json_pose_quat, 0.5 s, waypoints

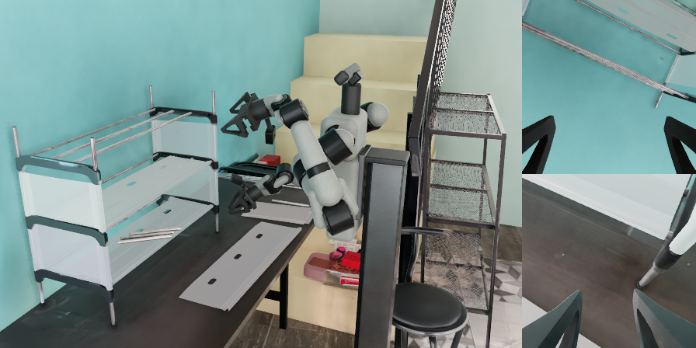R 426 -39 131, 73 34 -60, 46 -88 6, 40. L 276 269 564, 93 -2 -37, -14 91 -39, 89. Camera -382 1612 943, 36 -87 -34, -92 -38 0
{"right": {"position": [0.426, -0.039, 0.131], "rotation": [0.081, -0.864, -0.227, -0.442], "gripper": 0.040}, "left": {"position": [0.276, 0.269, 0.564], "rotation": [0.547, -0.169, 0.811, -0.125], "gripper": 0.089}}

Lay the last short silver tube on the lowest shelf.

{"right": {"position": [0.353, -0.212, 0.104], "rotation": [0.067, -0.885, -0.134, -0.440], "gripper": 0.043}}
